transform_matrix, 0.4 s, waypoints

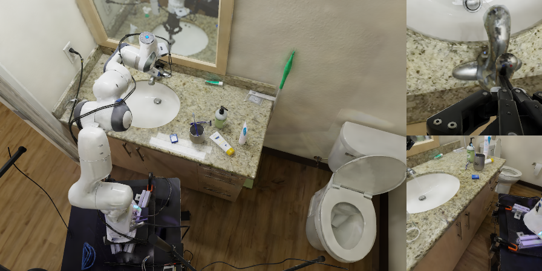R 164 783 140, -7 31 -95, -90 39 20, 0. Camera 406 -275 1332, 2 45 -89, 100 -4 0
matrix: -0.434 -0.898 -0.071 0.164 -0.866 0.394 0.309 0.783 -0.249 0.195 -0.948 0.140; gripper: 0.000

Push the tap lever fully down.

matrix: -0.425 -0.902 -0.082 0.156 -0.873 0.384 0.301 0.769 -0.240 0.200 -0.950 0.138
